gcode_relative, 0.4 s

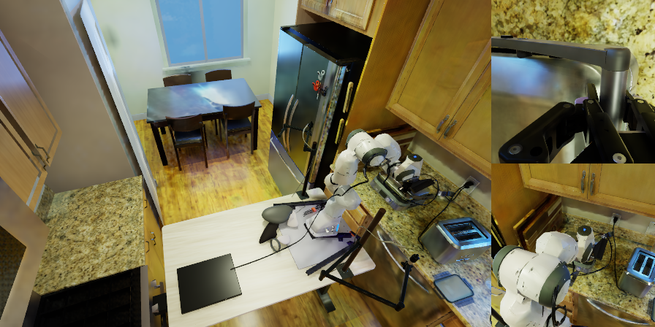R 502 -53 171, 30 -4 -95, -95 -1 -30, 20. Camera -834 -745 1411, 23 70 -67, 95 -31 0

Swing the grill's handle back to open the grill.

G91 G1 X-9.6 Y7.8 Z0.2 A0.9 B0.6 C-2.3 S0.0
